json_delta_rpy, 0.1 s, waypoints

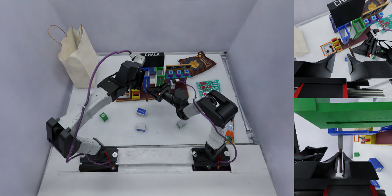R 328 28 173, 66 75 0, -1 0 -100, 12. L 325 93 264, 76 -28 -59, -36 -93 -2, 42. Camera -171 40 954, 49 0 -87, -1 -100 0

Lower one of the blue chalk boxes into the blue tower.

{"right": {"position": {"x": -0.7, "y": -0.1, "z": 0.5}, "rotation": {"roll": 0.1, "pitch": -0.2, "yaw": -0.3}, "grip": 0.00}, "left": {"position": {"x": -31.0, "y": -2.0, "z": -32.5}, "rotation": {"roll": 6.5, "pitch": 5.8, "yaw": -16.3}, "grip": 0.68}}
